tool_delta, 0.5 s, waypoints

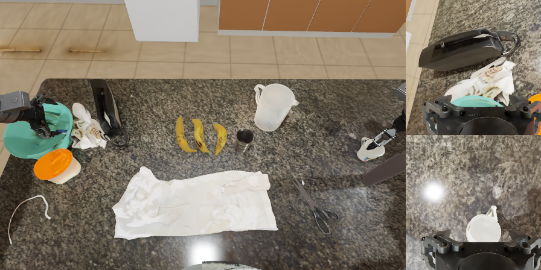R 638 781 403, -1 100 1, 82 1 57, 103. L -503 704 457, 15 89 43, 22 39 -89, 103. Camera 889, 0 87 49, 100 0 0

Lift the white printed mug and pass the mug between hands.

R488509500500499502501 L500500500500500500501
